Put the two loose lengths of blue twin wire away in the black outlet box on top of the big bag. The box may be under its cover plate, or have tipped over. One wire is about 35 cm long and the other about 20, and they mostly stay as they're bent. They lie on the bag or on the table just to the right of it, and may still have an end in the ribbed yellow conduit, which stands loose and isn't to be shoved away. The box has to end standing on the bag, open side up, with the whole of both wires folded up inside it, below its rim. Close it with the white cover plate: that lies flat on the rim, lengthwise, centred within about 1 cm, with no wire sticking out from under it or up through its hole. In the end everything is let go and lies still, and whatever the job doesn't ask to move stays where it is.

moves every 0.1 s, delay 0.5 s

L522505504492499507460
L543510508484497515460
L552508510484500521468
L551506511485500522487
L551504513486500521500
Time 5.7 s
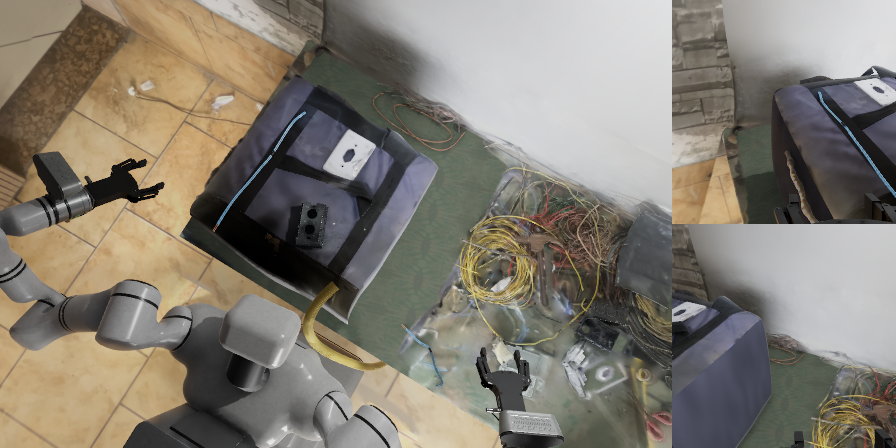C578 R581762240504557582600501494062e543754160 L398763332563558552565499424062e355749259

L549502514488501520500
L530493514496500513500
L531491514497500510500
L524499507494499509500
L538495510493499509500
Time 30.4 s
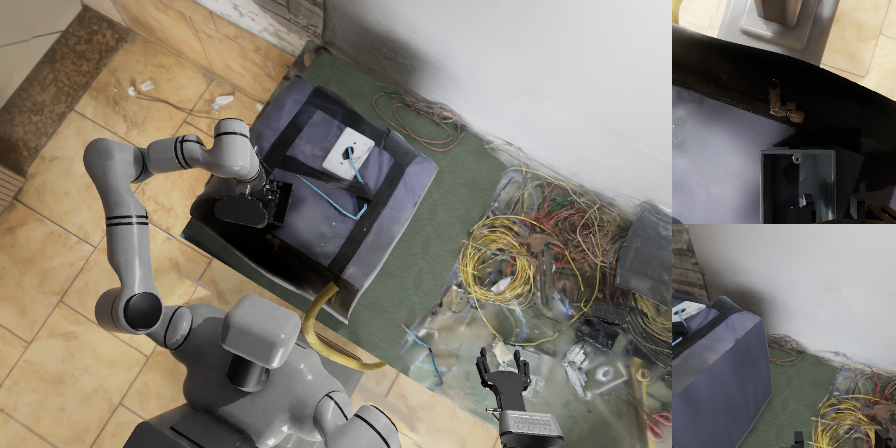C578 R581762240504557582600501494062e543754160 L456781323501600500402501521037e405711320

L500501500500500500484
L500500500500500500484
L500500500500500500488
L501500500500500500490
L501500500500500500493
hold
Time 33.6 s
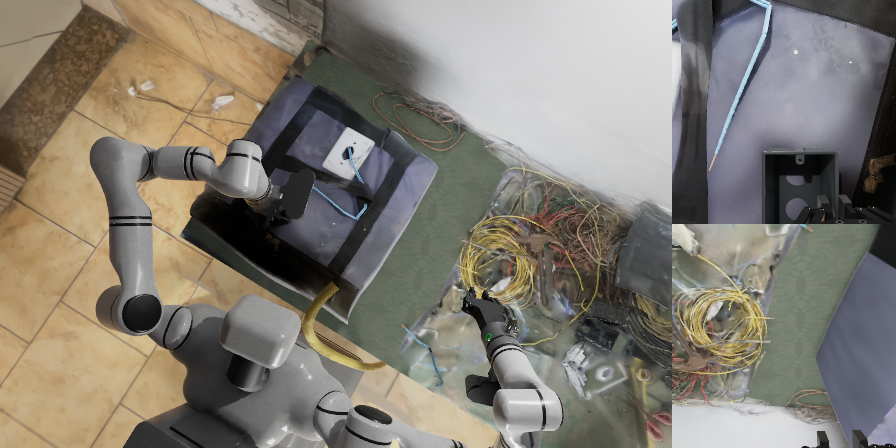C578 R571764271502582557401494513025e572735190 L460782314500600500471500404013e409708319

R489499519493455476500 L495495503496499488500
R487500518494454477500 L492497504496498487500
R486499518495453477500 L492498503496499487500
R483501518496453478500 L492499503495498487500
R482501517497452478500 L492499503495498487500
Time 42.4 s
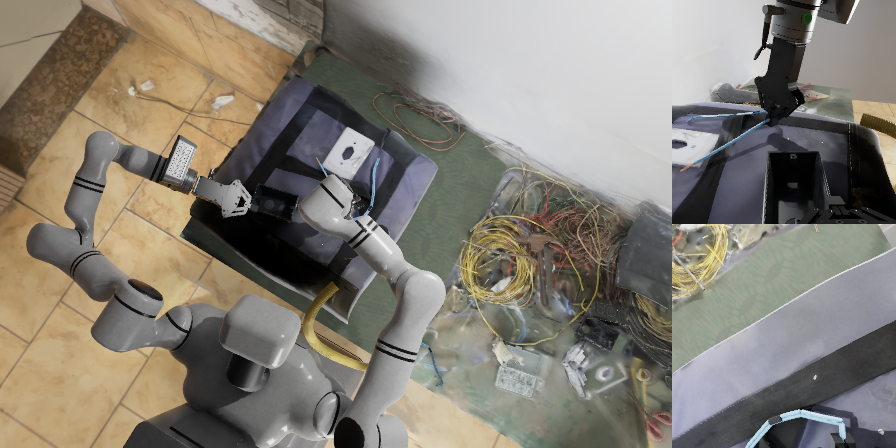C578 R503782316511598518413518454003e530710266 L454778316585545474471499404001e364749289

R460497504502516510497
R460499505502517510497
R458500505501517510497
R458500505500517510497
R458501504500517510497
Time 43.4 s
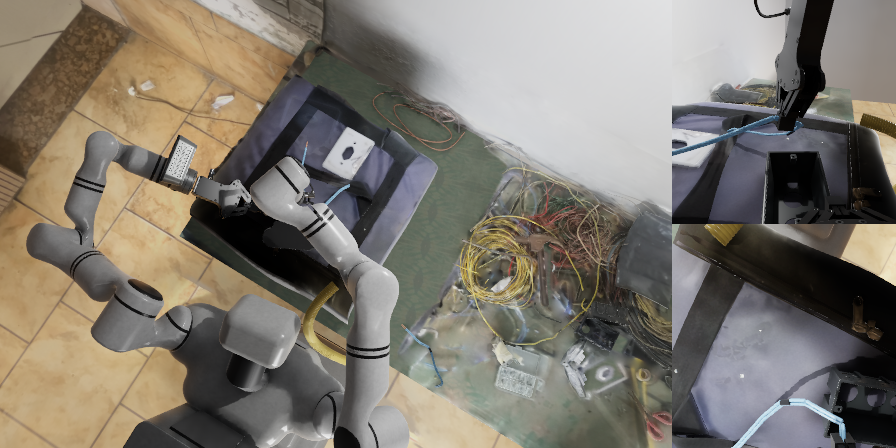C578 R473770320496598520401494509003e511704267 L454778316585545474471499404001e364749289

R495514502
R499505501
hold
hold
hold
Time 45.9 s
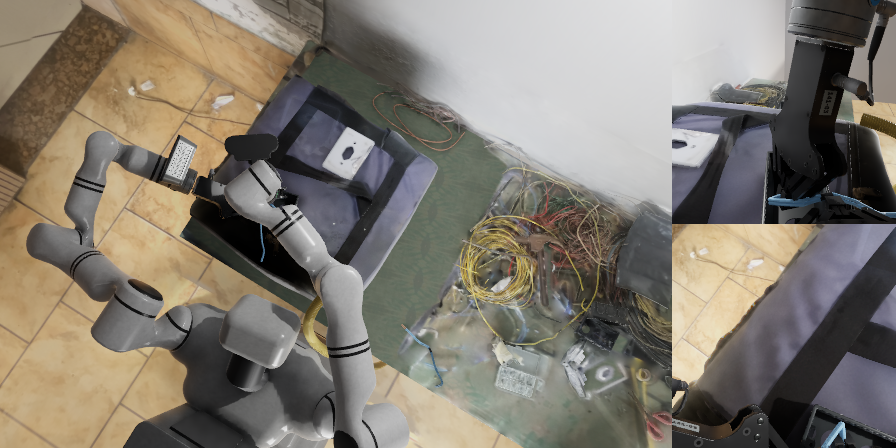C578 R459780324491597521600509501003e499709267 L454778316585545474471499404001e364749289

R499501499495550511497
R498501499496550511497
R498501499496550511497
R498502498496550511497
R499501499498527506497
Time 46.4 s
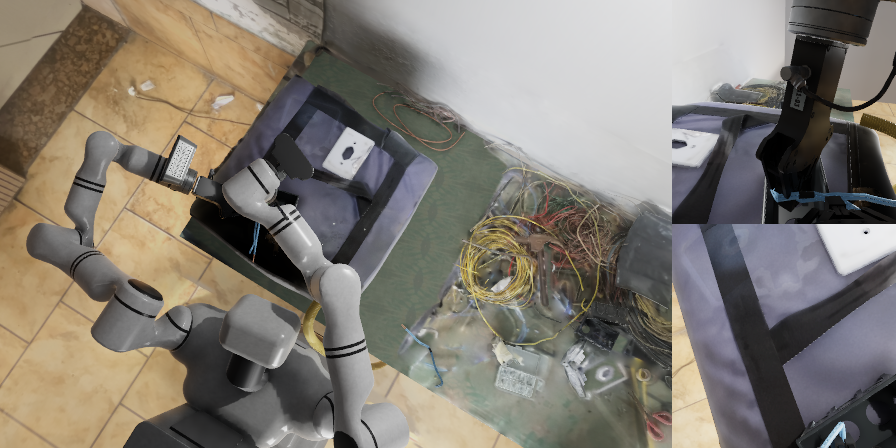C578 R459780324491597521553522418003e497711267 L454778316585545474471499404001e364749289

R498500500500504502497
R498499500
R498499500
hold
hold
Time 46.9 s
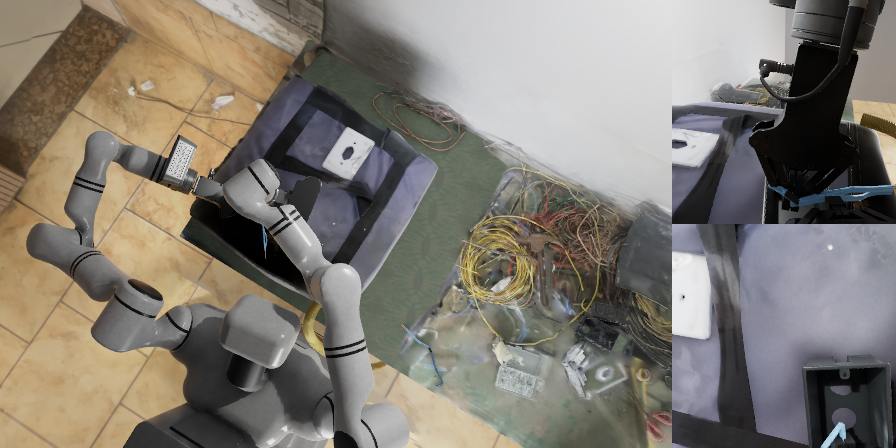C578 R459781324492598521461516409003e497711267 L454778316585545474471499404001e364749289

hold
hold
hold
hold
hold
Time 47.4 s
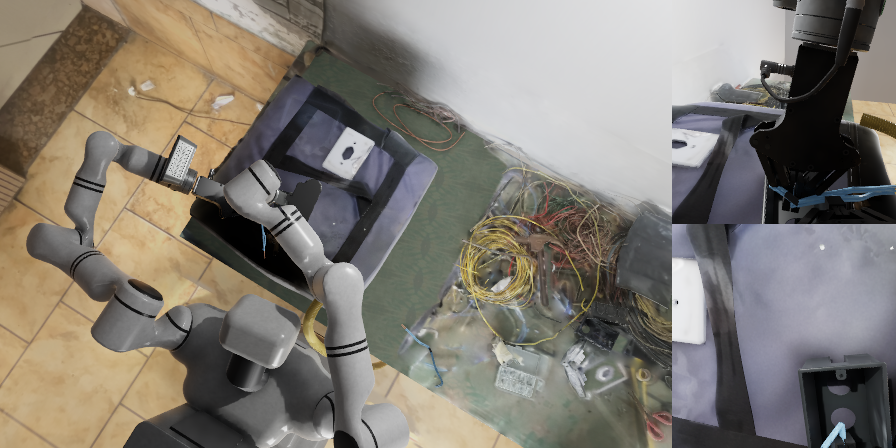C578 R459781323491597521461516409003e498712267 L454778316585545474471499404001e364749289

R499500500498522505497
R499500500495545510497
R498500501495550512497
R495499503497549512497
R494499504498549512498 L500500497
R492498506498549513498 L500500495
R492497508499550513498 L500500492499503500499
R490497508499550513498 L501500491499503500499
R493498507498549512497 L501500493
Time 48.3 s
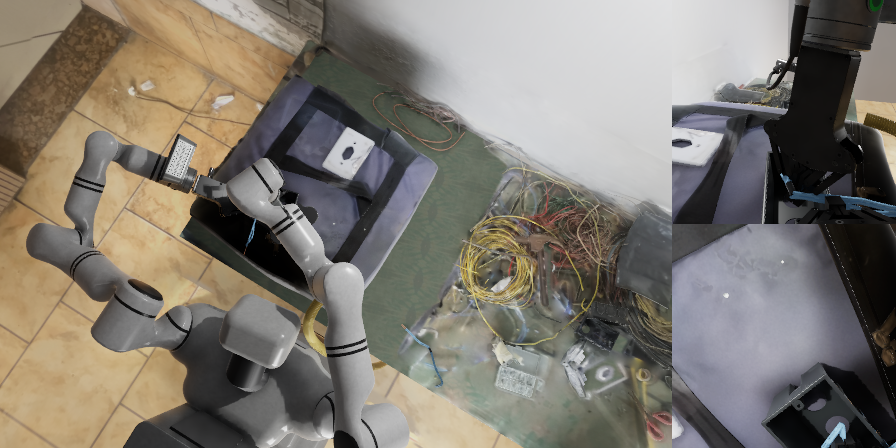C578 R461782322493598518408501460003e498712267 L454778317586546476473500404001e364748289

R504502500495550509497
R504503499495550509497
R503504498495549510497
R504504499495550510497
R504504499494550510497
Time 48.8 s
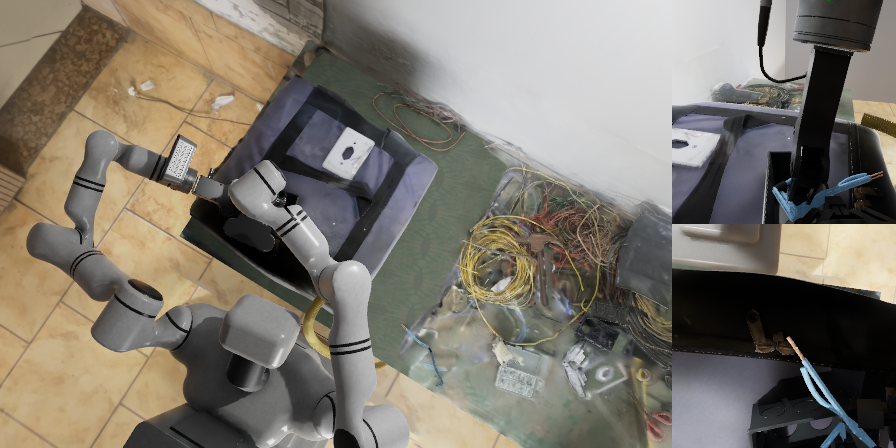C578 R458781324490597520413481546003e500713268 L454778316585545474471499404001e364748290

R503503499494550509497
R504504498494550509497
R504504499495549509497
R504504498495550509497
R504504498495550510497
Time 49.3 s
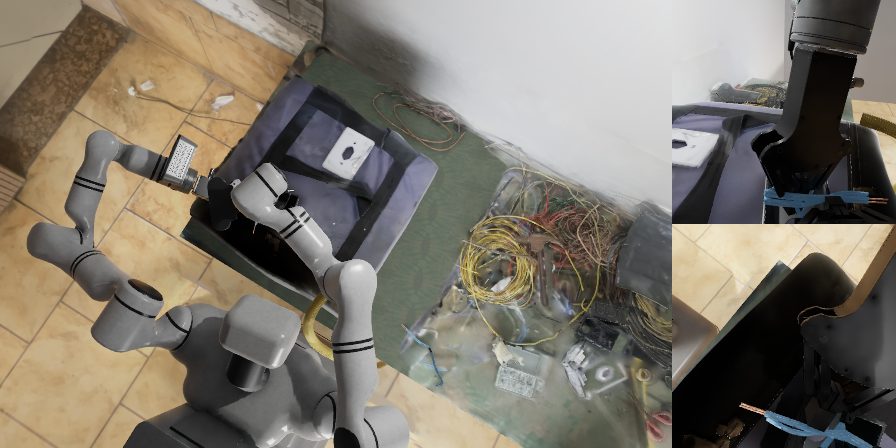C578 R459782324489597521505480598003e502715268 L454778316585545474471499404001e364748290

R502503500495549510497
R500502502495550511497
R498501503496550510497 L500500497
R500501502496550510497 L500499497
R501502499496550510497 L499500498
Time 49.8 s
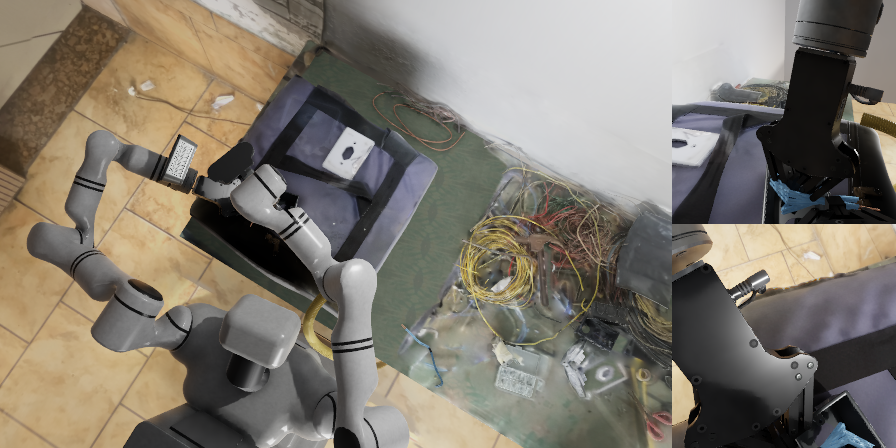C578 R460783323490597520582496558003e502717269 L454778316585545474471499404001e364748290

R506505497495550509497 L500500500
R510506496494549509497
R512507496494550510497
R512507495494550510497
R508505496497527505514
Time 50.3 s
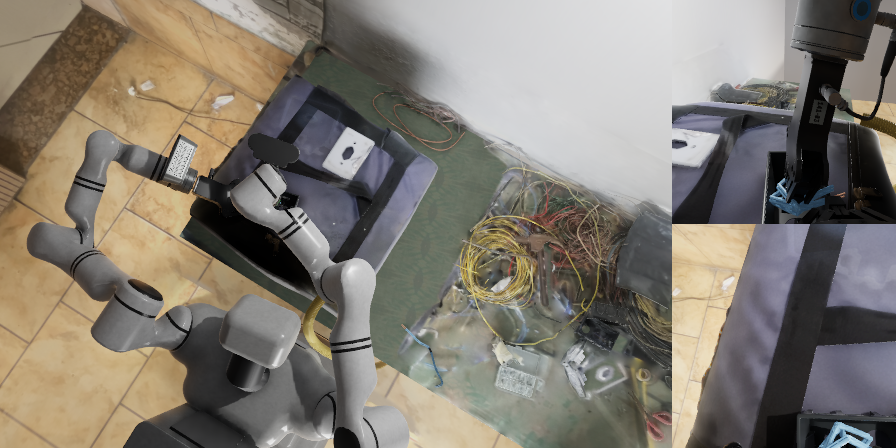C578 R460783324489597521587519455003e502719269 L454778316585545474471499404001e364748290

R504503498499505500505
R503503499
R503503499
R503503498
R503502498
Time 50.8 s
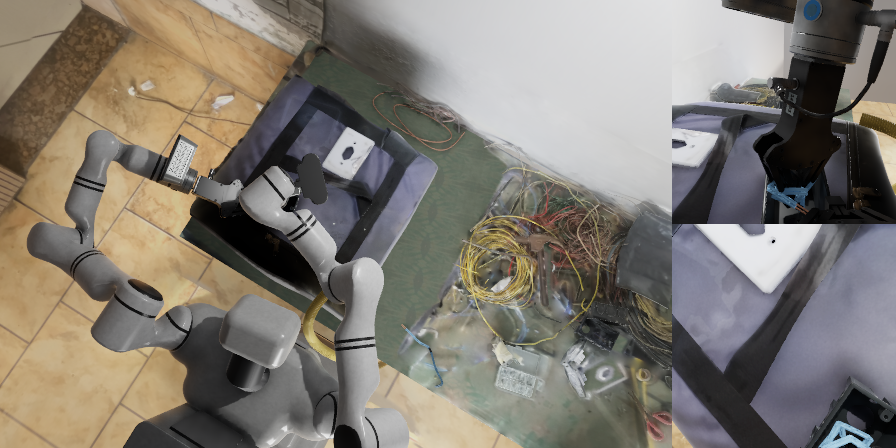C578 R463785322489597521524523406004e504722269 L454778316585545474471499404001e364748290

R503502498
R502501500
hold
hold
hold
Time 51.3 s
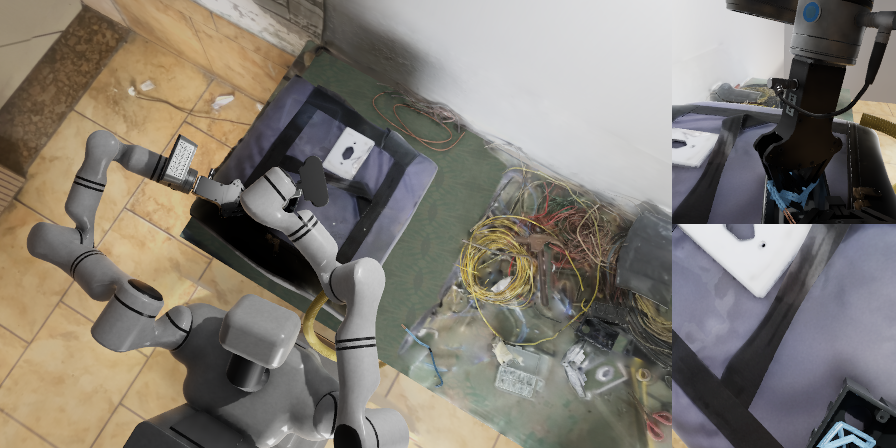C578 R463785322489597521522523405006e504723269 L454778316585545474471499404001e364748290

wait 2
R501488497
R503475494
R502470494501495499512
R503473494501490498512
R505482494501471494508
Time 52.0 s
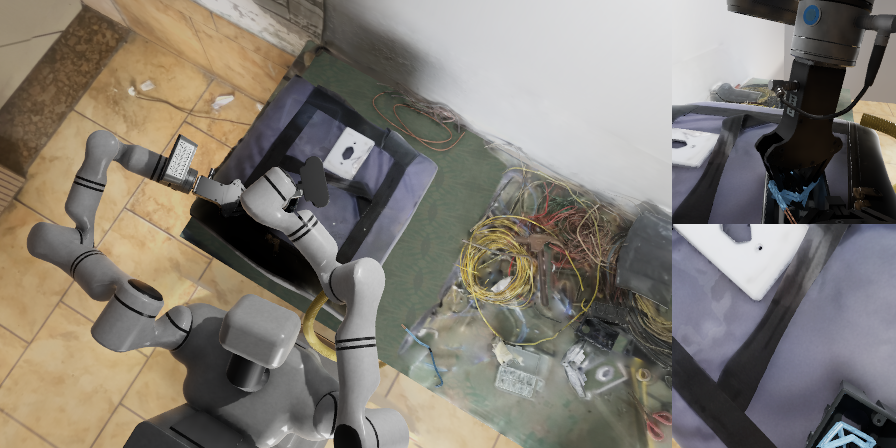C578 R464786322490597520522522405006e504722269 L454778316585545474471499404001e364748290

R508490494502454490500
R510495494501451490500
R510495494501450490500
R511495494501451491500
R510495494501450491500
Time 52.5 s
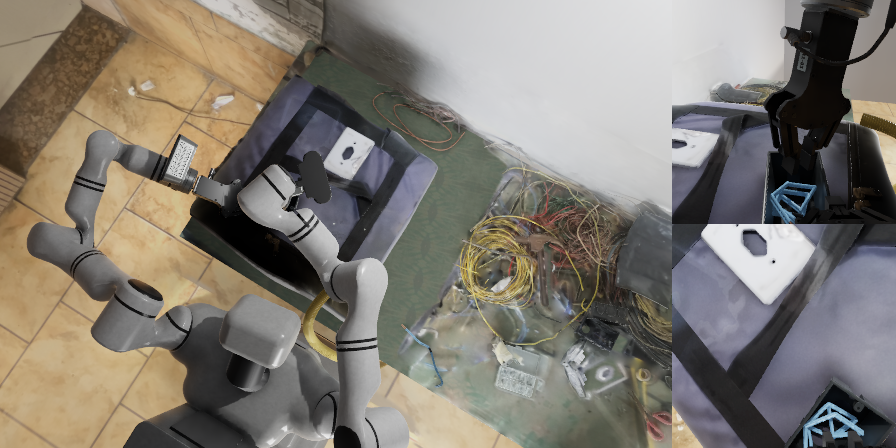C578 R466775319491598520537522410016e505717269 L454778316585545474471499404001e364748290

R510495494500450491500
R510495494500450492500
R510495494500450493500
R511495494499450493500
R506497496499473496500
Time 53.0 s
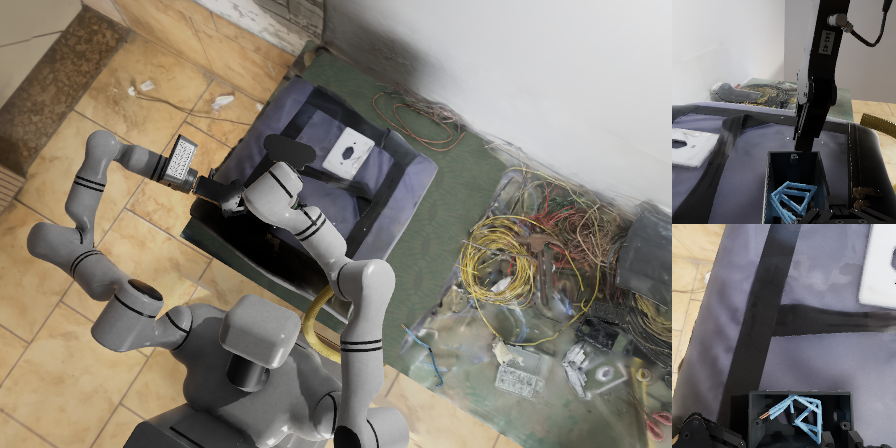C578 R471773316494599516598509481017e508713269 L454778316585545474471499404001e364748290

R501498499500496499500
hold
hold
hold
hold
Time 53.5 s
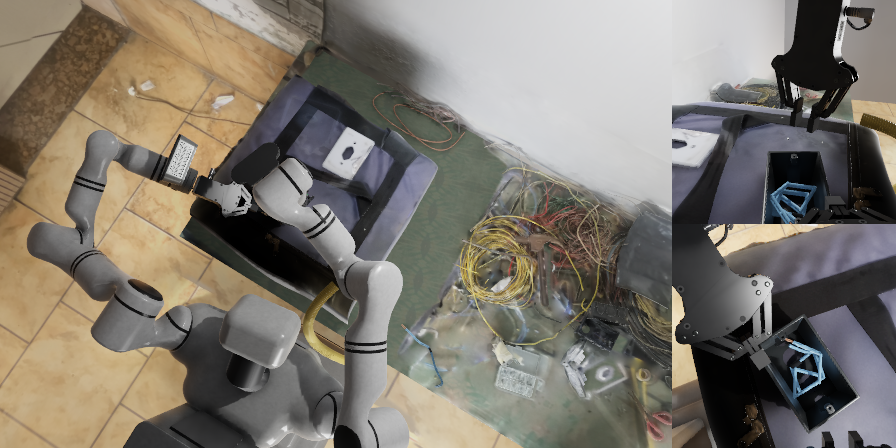C578 R477771313497599511573495568017e513711269 L454778316585545474471499404001e364748290

R522500485499488499500
R544501470499477498500
R557503465498475497500
R556503465499475498500
R555502465499475498500e560502476
R556502465498476498500e559496470
R557501466499476498500
R557502466499476498500
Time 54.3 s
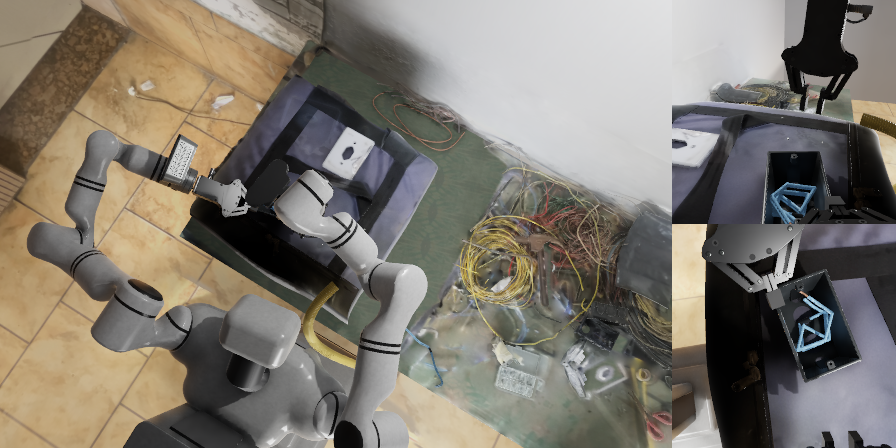C578 R491771304498600509551494586017e527715266 L454778316585545474471499404001e364748290

R556502465498476498500
R555502464498476498500e542495451
R553505465498477499500e538492447
R553506466499477499500
R546512468499477499500
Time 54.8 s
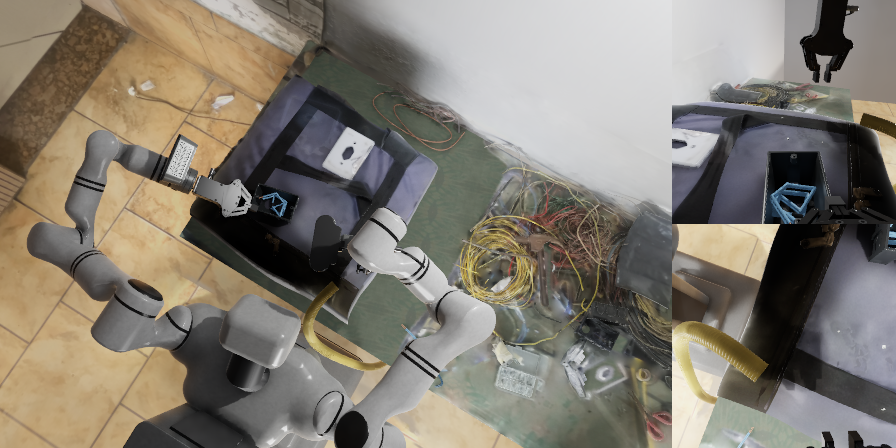C578 R516772288498600506508494600017e551717255 L454778316585545474471499404001e364748290

R541518469498477499500
R535525473498478499500e513503456
R531530475498479499500e510501456
R526535478499481500500
R522540481500482500500
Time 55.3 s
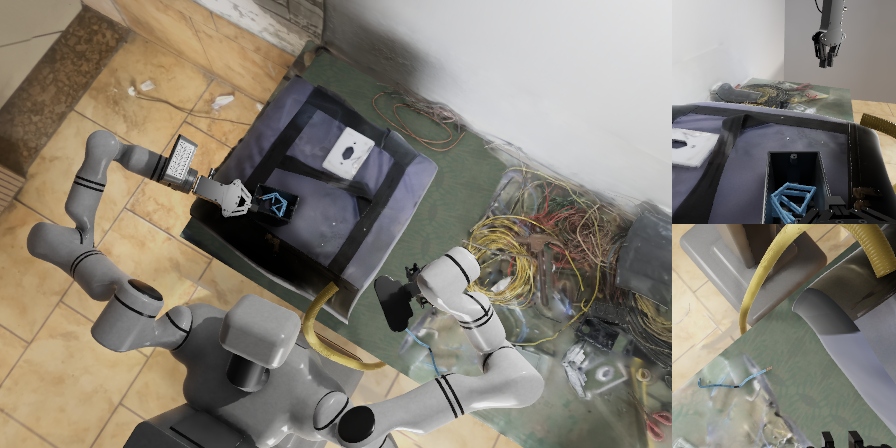C578 R542774271499600502458497591017e569718232 L454778316585545474471499404001e364748290

R513548483500481500500
R508554485500480501500
R504558487500480501500
R502559488500481501500
R500559490500480501500
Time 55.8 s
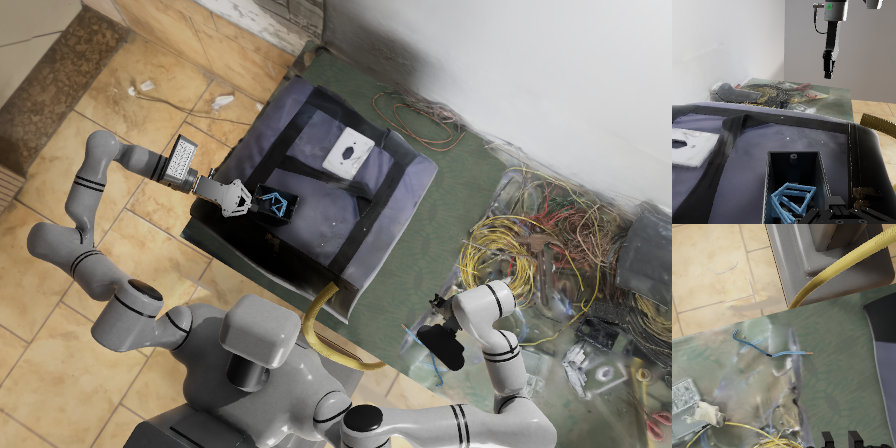C578 R560791258500600500421500562017e575725212 L454778316585545474471499404001e364748290

R502559490500480501500
R502559490500480501500
R502558490500481500500
R501558491500481500500
R501559490500480501500
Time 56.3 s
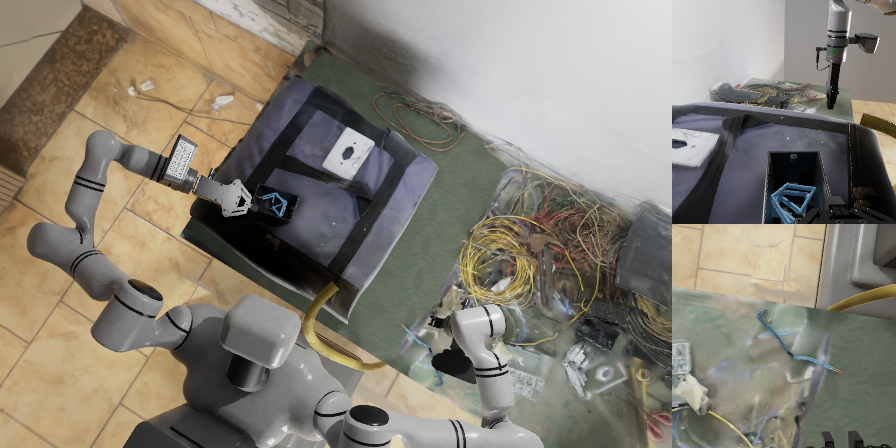C578 R563817252500600500404500530017e573738201 L454778316585545474471499404001e364748290

R502559490500480501500
R502559490500481500500
R500534495501490500500
R498510499
hold
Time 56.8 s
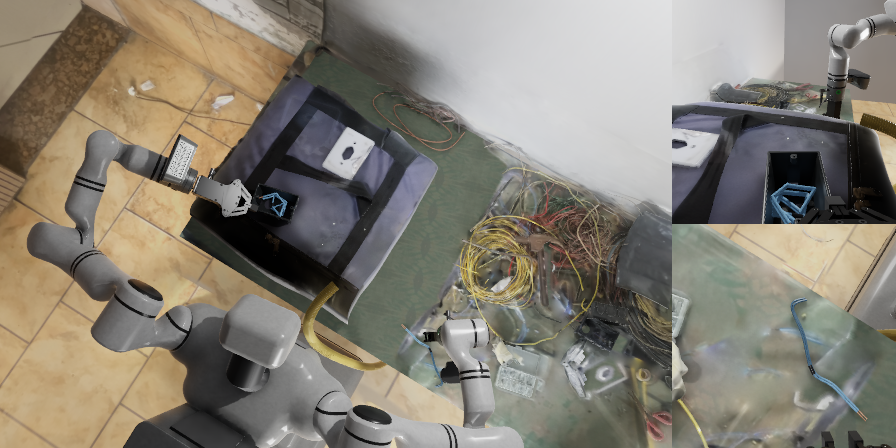C578 R565848247500600500401500489017e568751197 L454778316585545474471499404001e364748290

hold
hold
R503507488
R506514474500502500500
R507514471498503500500
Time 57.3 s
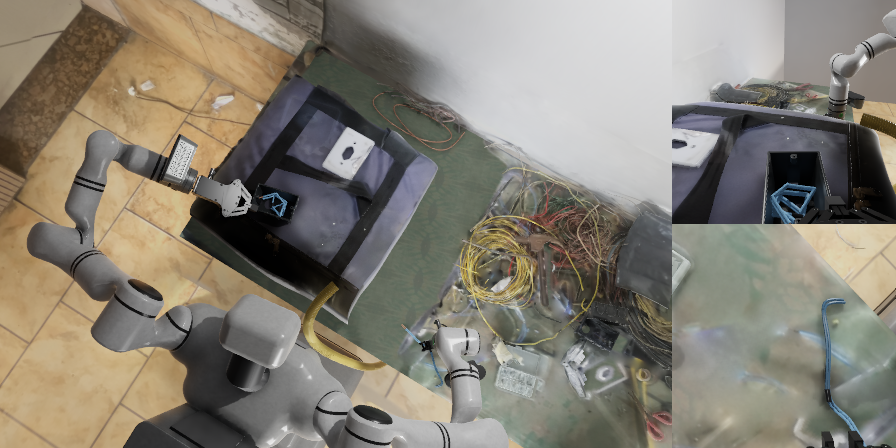C578 R566865244500600500405500469017e563758196 L454778316585545474471499404001e364748290

R506512475
R505511480500501500500
R504511479
R503509483500502500500
R502506489
R501507493
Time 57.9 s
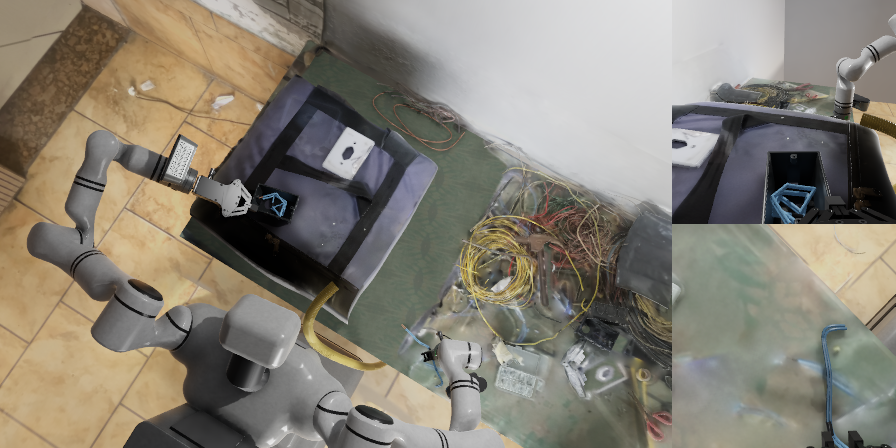C578 R568870236500600500405500470017e562758192 L454778316585545474471499404001e364748290

R500508497
R498507498
R498506499
R499506499
R499506499
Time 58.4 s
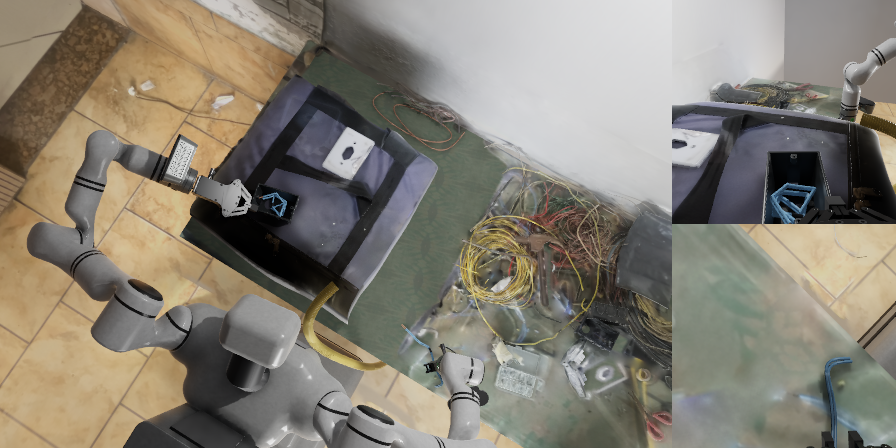C578 R570874229500600501404500472017e560759188 L454778316585545474471499404001e364748290

R499506499
R499505499
R499502499
hold
hold
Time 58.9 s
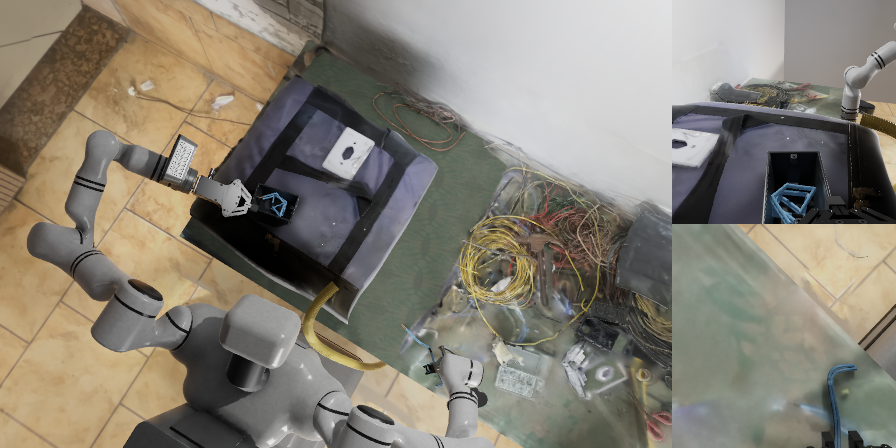C578 R570877228500600500404500472017e559761189 L454778316585545474471499404001e364748290

hold
R499501500
R499502500
R500502500
R500502500
hold
R499502500
R499502500
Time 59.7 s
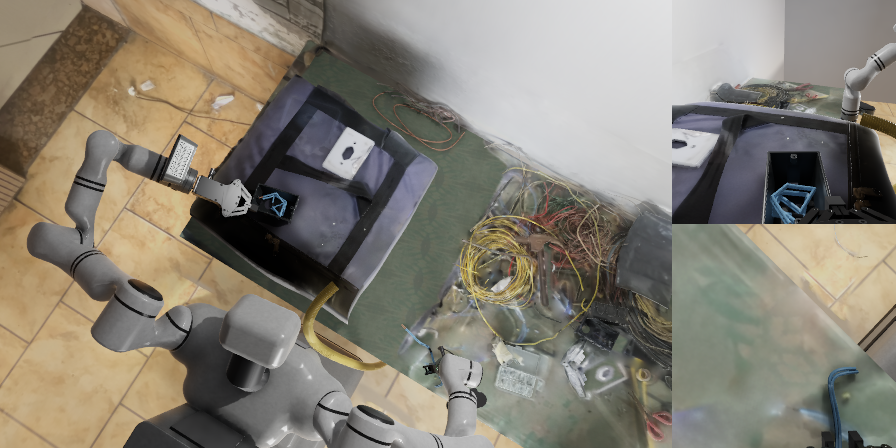C578 R570879227500600500404500472017e559761189 L454778316585545474471499404001e364748290

R500502500
R500502500
R500502500
R500502500
R500502500
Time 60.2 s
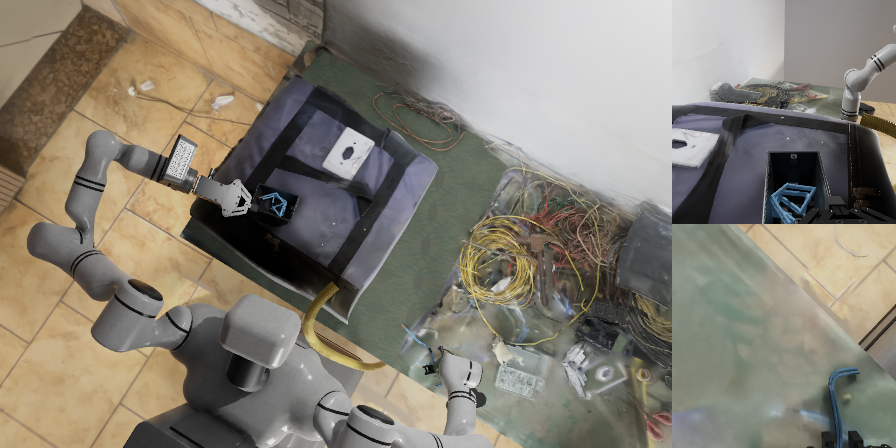C578 R570880227500600500404500472017e558762189 L454778316585545474471499404001e364748290

R500500500
hold
R500499500
R500498500
hold
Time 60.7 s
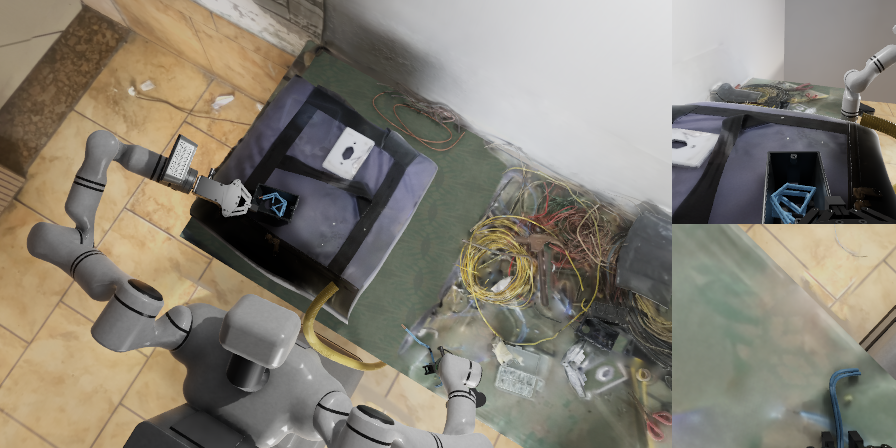C578 R570880227500600500404500472017e558762190 L454778316585545474471499404001e364748290

R501500498
R501501499
R500502499500500500492
R500502500500500500492
R499503500500500500492
R499503500
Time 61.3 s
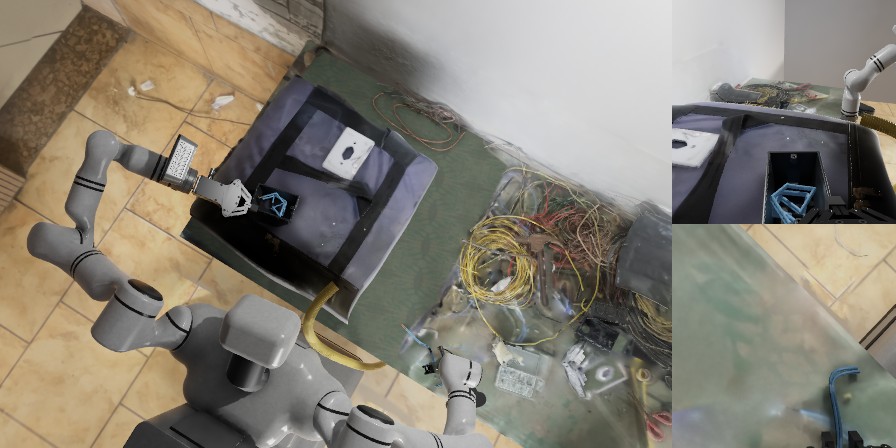C578 R570880228500600500404500472017e558762190 L454778316585545474471499404001e364748290

R500502500500500500492
R501502500500500500495
hold
hold
hold
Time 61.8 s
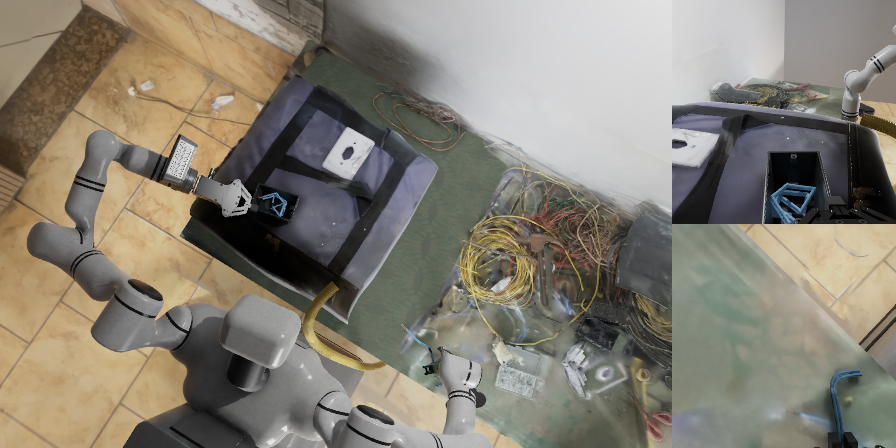C578 R570881227500600500404500472005e558762190 L454778316585545474471499404001e364748290

hold
R500486501500499500498
R501472501500498500498
R505462502500495499498
R505459502499494499498
R504451509500486499498
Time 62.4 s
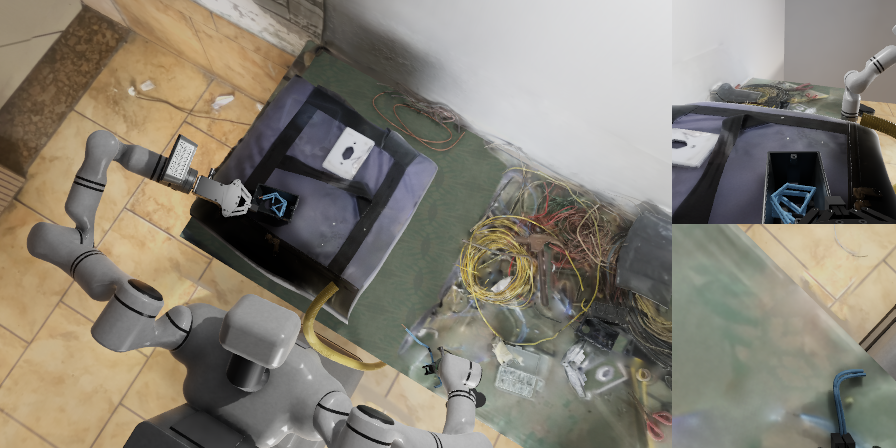C578 R570881227500600500404500472003e559762190 L454778316585545474471499404001e364748290

R504444514500479499498
R505439517500477499498
R505439517500477499498
R505439517500477499498
R504439517500477499498
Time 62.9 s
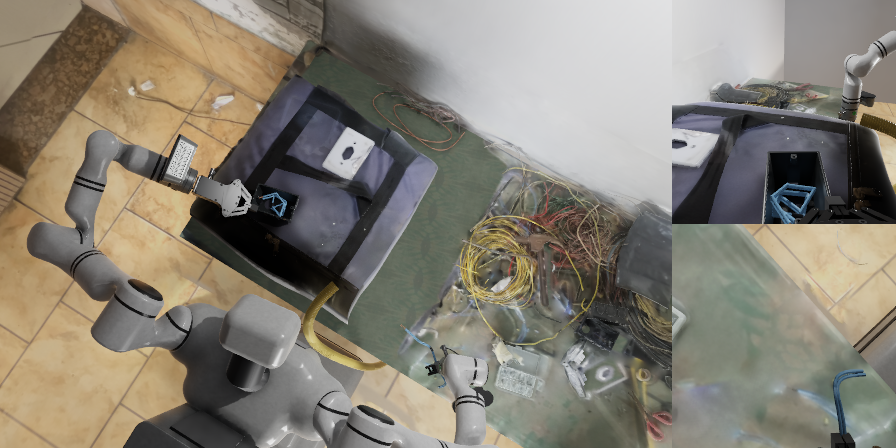C578 R569865229499600500407499464003e564753186 L454778316585545474471499404001e364748290

R504438518500477499498e508466509
R504439518500478499498e506468510
R502440517500478499498
R503439518501478499498
R503439518501478499498
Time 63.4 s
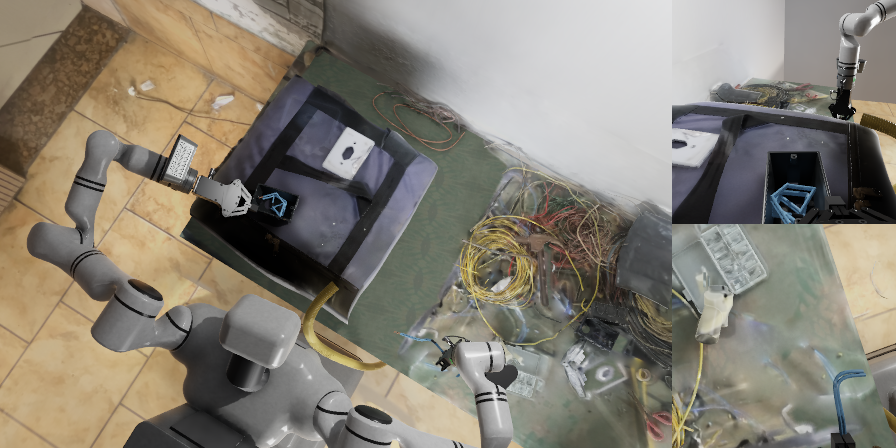C578 R569832238499600500433499426003e572732189 L454778316585545474471499404001e364748290

R503439518500478499498
R500442521500478499498
R497445525501478499498e500486527
R489454531501477500498e499492536
R481463536501476501498
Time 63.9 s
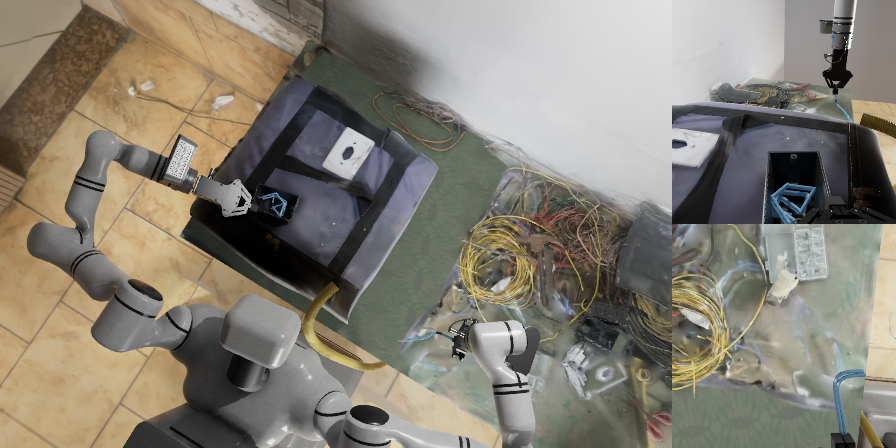C578 R570801246499600500470499405003e575716197 L454778316585545474471499404001e364748290

R472472543501474501498
R467478548501473500498
R464483552501473500498
R462485553500474500498
R476492531500485500498
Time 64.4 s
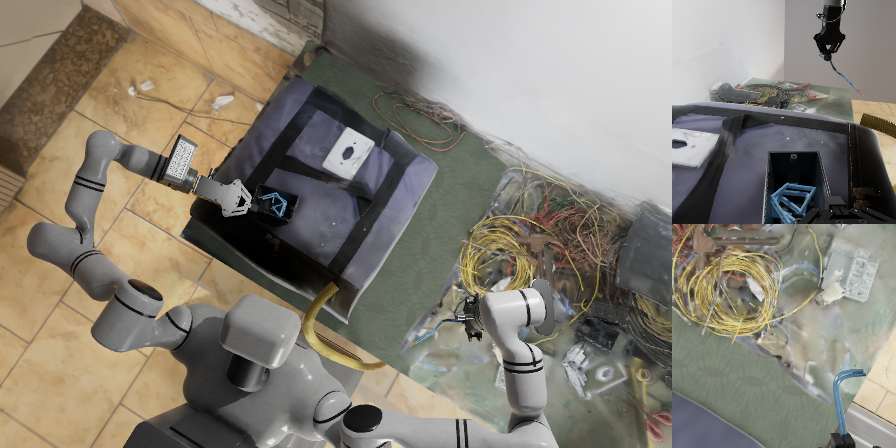C578 R566775259500600499512499401003e573707212 L454778316585545474471499404001e364748290

R490497511501495500498e494493508
Re500495498
hold
hold
hold
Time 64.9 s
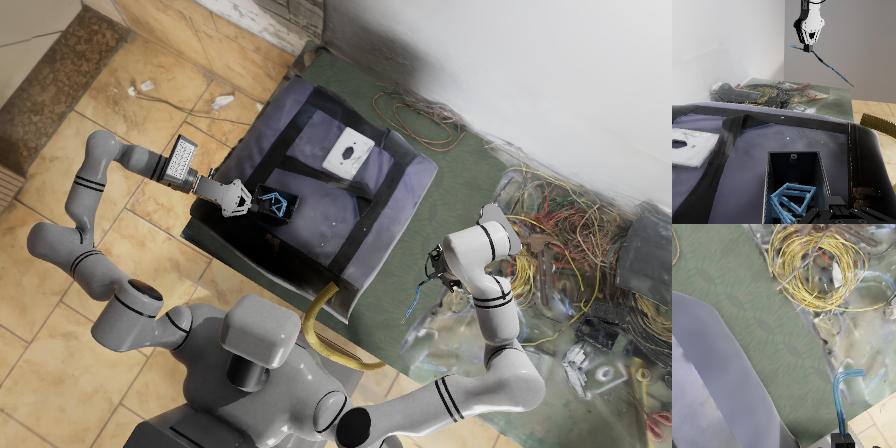C578 R550767281500600500552500415003e566705234 L454778316585545474471499404001e364748290

hold
hold
hold
hold
hold
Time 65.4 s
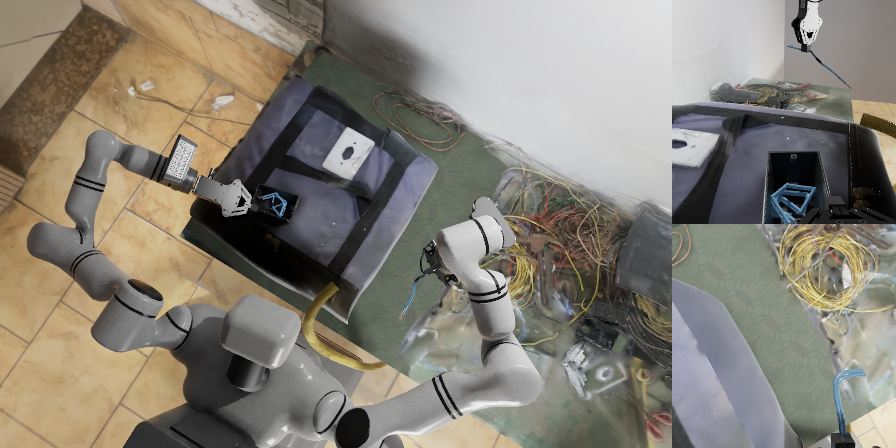C578 R550767281500600500552500415003e565703237 L454778316585545474471499404001e364748290

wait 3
R489495509500497500498
R479490518500494500498
R472488522500492501498
R481492514499494501498
R481492514499494500498e483487514
R477490518500493500497e478485517
R469486524501492501498
R480492514500495501498
R479495513500494500498
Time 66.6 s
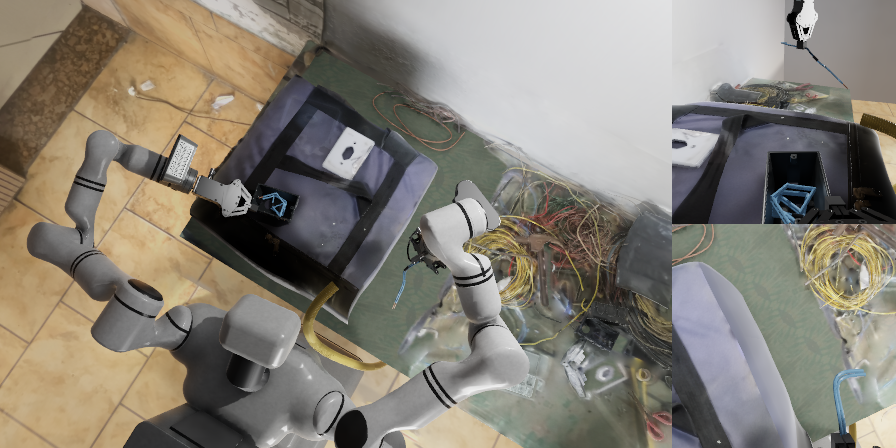C578 R543763288500600500559500420003e559701243 L454778316585545474471499404001e364748290

R474494515500493500498
R467493518501491501498
R479496511500495500498e480491508
R478498510501495500498e483492506
R470497512503492501498
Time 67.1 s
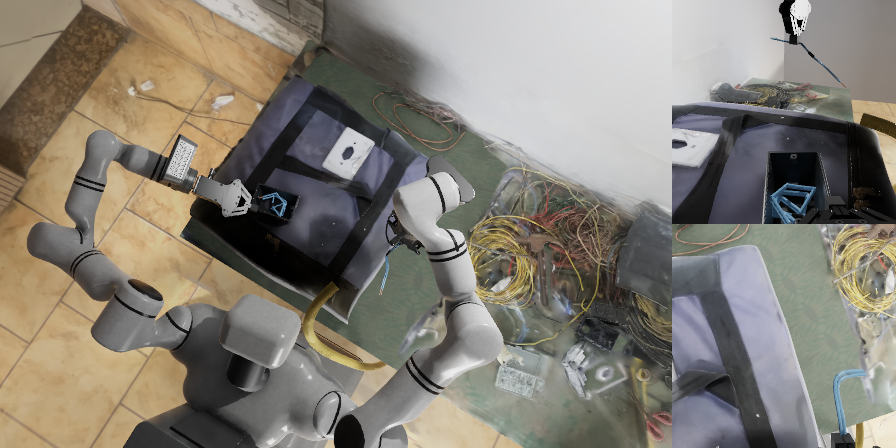C578 R532759296500600500568500427003e549696251 L454778316585545474471499404001e364748290

R464498514503490501498
R476499508501493500498
R476501508502494500498
R471502510502492500498
R464502512503490500498
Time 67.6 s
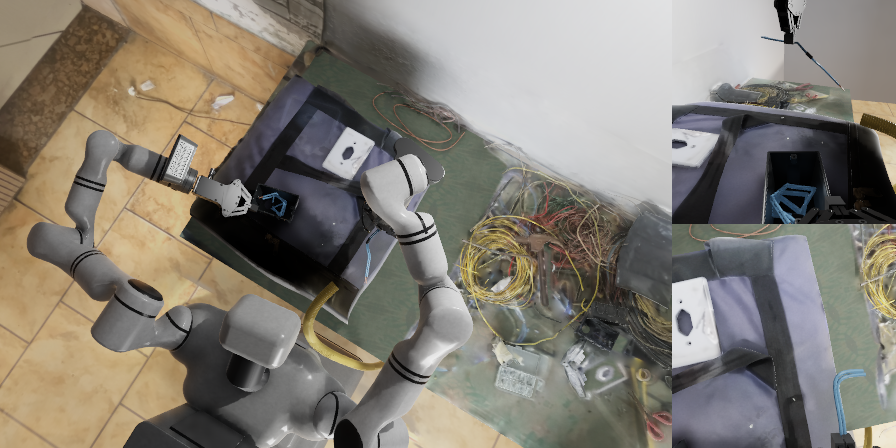C578 R518756303500600503578502437003e537693257 L454778316585545474471499404001e364748290

R476502507502494500498
R476504507502495501498
R471506509503494501498
R464507511503493502498
R465508510503493502498
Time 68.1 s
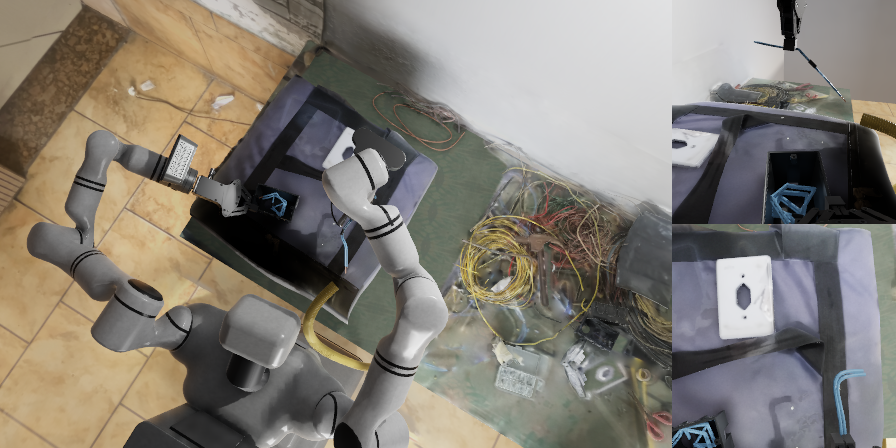C578 R503756309499600507586504450003e528693260 L454778316585545474471499404001e364748290

R465509511504493501498
R466510510504494501498
R465510509504494501498
R466511510504493501498
R466510510503493502498
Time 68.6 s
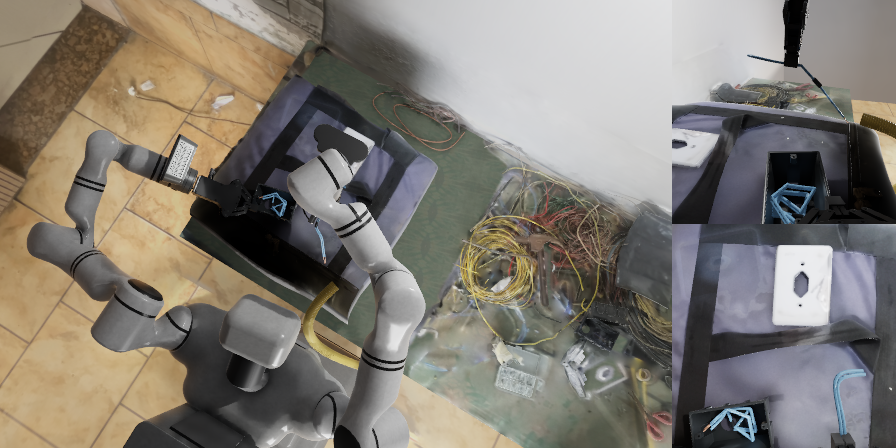C578 R491759313496599512591508458003e521694263 L454778316585545474471499404001e364748290

R467513509503494501498
R469514509503495501498
R477512506502496501498
R488515504
R494518502
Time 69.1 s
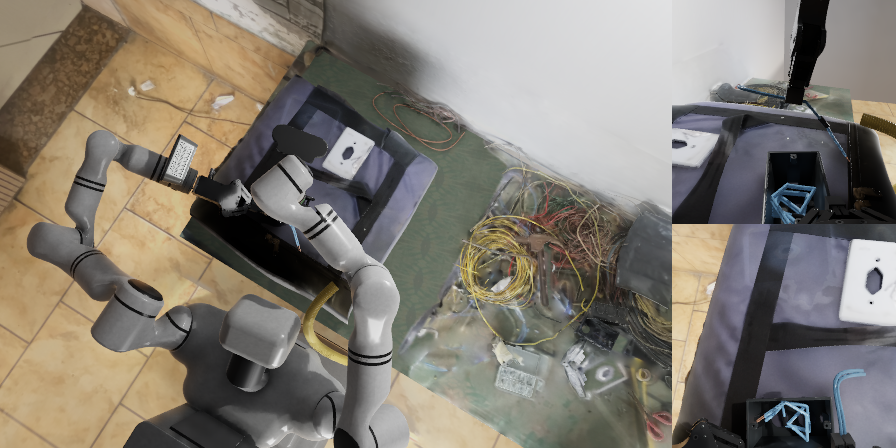C578 R473763318493598519595513471003e512697265 L454778316585545474471499404001e364748290

R496518500
R498511500
R498509500499500499498e494507501
R499509501e494507501
R498509499
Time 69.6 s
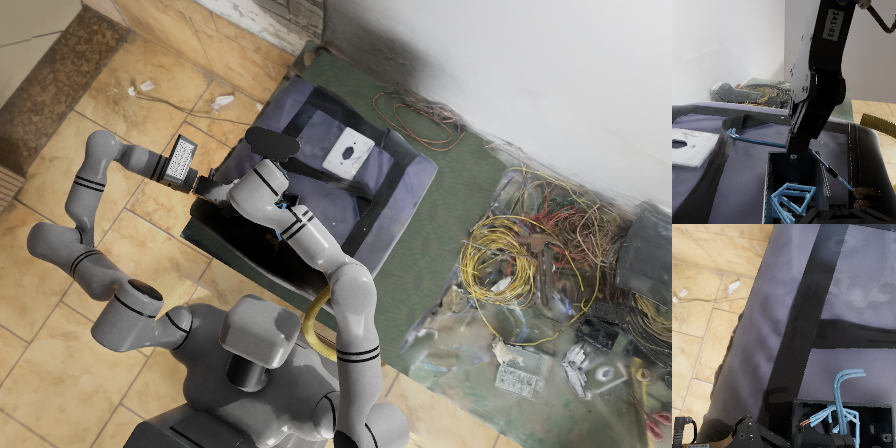C578 R462769322490597522596515478003e505700266 L454778316585545474471499404001e364748290

R498507500
R499507500
R499508500499500500498
R499508500
R499507500
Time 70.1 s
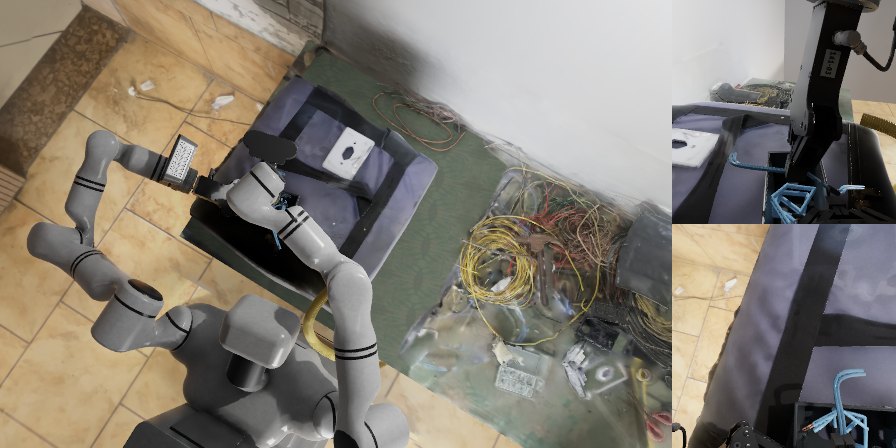C578 R461775322491597522596514478003e504704267 L454778316585545474471499404001e364748290

R500504500
R501502500
hold
hold
hold
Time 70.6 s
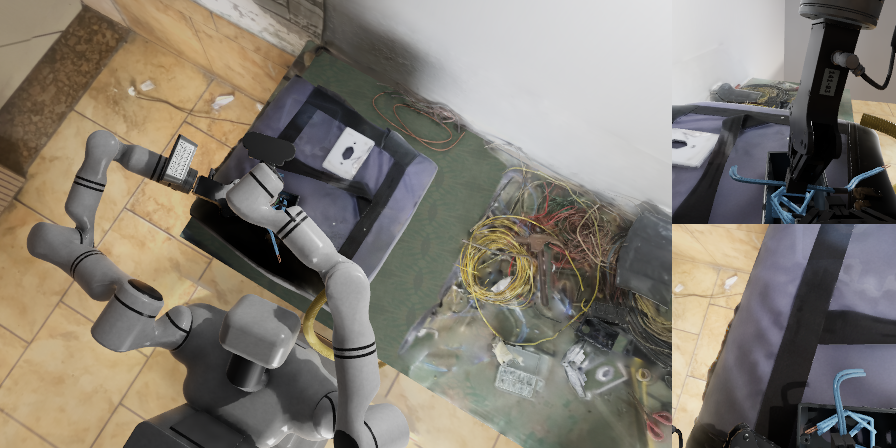C578 R460778322490597521597514478003e503705267 L454778316585545474471499404001e364748290

hold
hold
hold
hold
hold
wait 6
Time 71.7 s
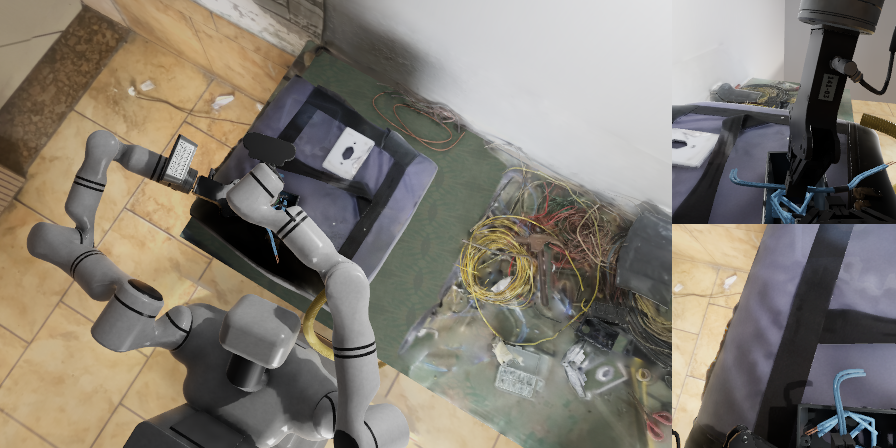C578 R460778322491597521596514478003e503706267 L454778316585545474471499404001e364748290

hold
hold
hold
hold
hold
